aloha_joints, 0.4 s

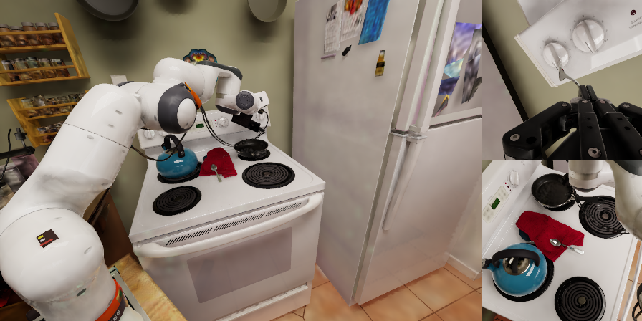R joints 5 43 14 -65 89 168 -78, 911 219 255, 82 50 -27, -36 83 42, 3. Camera 39 -435 462, 67 60 -43, 64 -77 -9
[0.095, 0.748, 0.249, -1.138, 1.557, 2.930, -1.357, 0.03]

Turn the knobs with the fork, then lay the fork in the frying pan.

[0.108, 0.784, 0.201, -1.083, 1.473, 2.882, -0.993, 0.00]
